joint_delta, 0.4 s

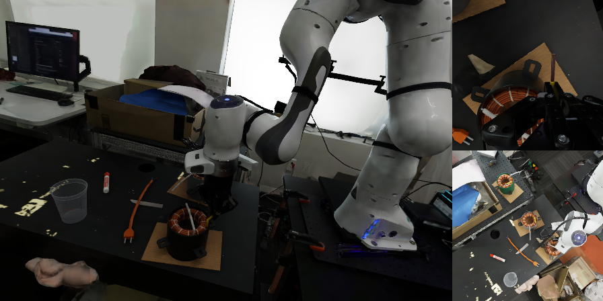R joints -22 23 29 -141 -37 154 -23, 438 85 119, -5 -9 -99, -88 47 0, 6. Camera 406 577 572, 6 -90 -44, -98 -14 16

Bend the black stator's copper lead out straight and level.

R518483485476568529672494
